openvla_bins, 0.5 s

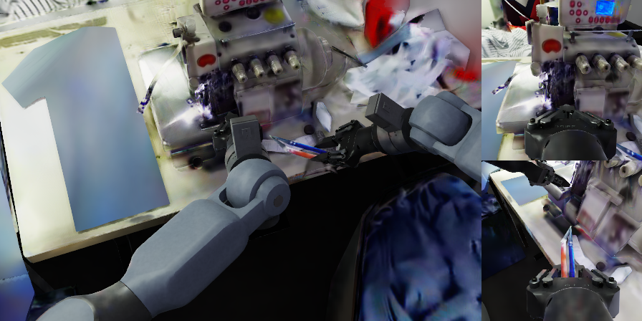R 154 -15 1216, -60 17 79, 30 -86 41, 26. L -22 -90 1189, -17 -46 87, 98 -18 9, 0. Camera 1150, 0 -46 -89

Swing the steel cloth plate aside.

89 135 126 132 98 65 0 119 143 149 127 127 125 0
